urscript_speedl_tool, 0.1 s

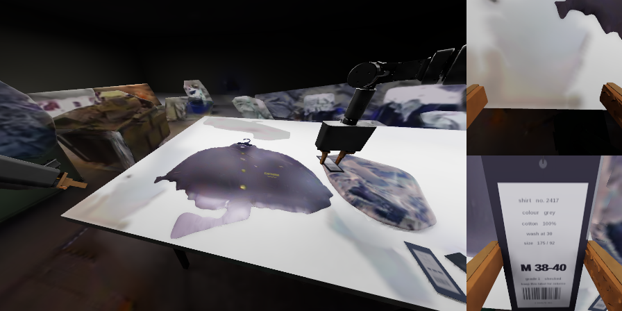R 367 279 405, 0 100 1, 100 0 -6, 47. L -469 279 273, 26 82 51, 97 -21 -14, 72. Base. Camera 437, 0 53 85, 100 -1 0

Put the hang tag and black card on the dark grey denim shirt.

speedl(in_tool([0.000, 0.000, 0.000, 0.00, 0.00, 0.00]), a=5) # right
rq_move(109) # right
speedl(in_tool([0.000, 0.000, 0.000, 0.00, 0.00, 0.00]), a=5) # left
rq_move(0) # left
set_base([0.050, 0.008, 0.06])
